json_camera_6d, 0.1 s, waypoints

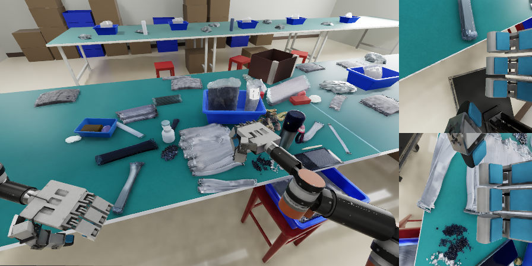R 149 91 701, -7 77 63, -17 61 -77, 0, tips -97 -75 128, -80 -81 110, -51 -89 95, -27 -105 91. L -351 310 515, 3 73 68, 95 -23 21, 18, tips -99 70 133, -89 98 124, -63 114 123, -35 125 114. Base. Head 0 41. Camera 655, 1 -75 -66
{"right": {"position": [0.149, 0.091, 0.701], "rotation": [0.983, 0.158, -0.089, -0.168, 0.613, -0.772], "gripper": 0.000, "thumb": [-0.097, -0.075, 0.128], "index": [-0.080, -0.081, 0.110], "middle": [-0.051, -0.089, 0.095], "ring": [-0.027, -0.105, 0.091]}, "left": {"position": [-0.351, 0.310, 0.515], "rotation": [-0.309, -0.645, 0.699, 0.951, -0.229, 0.208], "gripper": 0.018, "thumb": [-0.099, 0.070, 0.133], "index": [-0.089, 0.098, 0.124], "middle": [-0.063, 0.114, 0.123], "ring": [-0.035, 0.125, 0.114]}, "base": [0.000, 0.000, 0.000], "head": [0.000, 0.717]}

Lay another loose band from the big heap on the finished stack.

{"right": {"position": [0.118, 0.143, 0.723], "rotation": [0.984, 0.141, -0.107, -0.171, 0.597, -0.784], "gripper": 0.000, "thumb": [-0.097, -0.075, 0.128], "index": [-0.079, -0.081, 0.110], "middle": [-0.051, -0.089, 0.095], "ring": [-0.027, -0.105, 0.091]}, "left": {"position": [-0.351, 0.309, 0.514], "rotation": [-0.308, -0.650, 0.695, 0.951, -0.223, 0.214], "gripper": 0.019, "thumb": [-0.099, 0.070, 0.133], "index": [-0.088, 0.098, 0.124], "middle": [-0.063, 0.114, 0.122], "ring": [-0.035, 0.125, 0.114]}, "base": [0.000, 0.000, -0.001], "head": [0.000, 0.717]}
